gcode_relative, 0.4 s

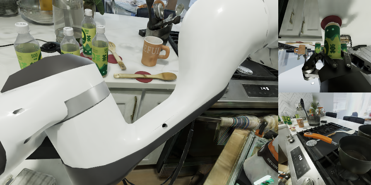R 582 459 114, 64 -56 -53, 66 75 0, 63. Camera 210 625 461, 44 -64 -63, -74 -66 15

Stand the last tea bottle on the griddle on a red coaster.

G91 G1 X-0.5 Y-0.1 Z-0.1 A-0.2 B-0.3 C-0.1 S88.5
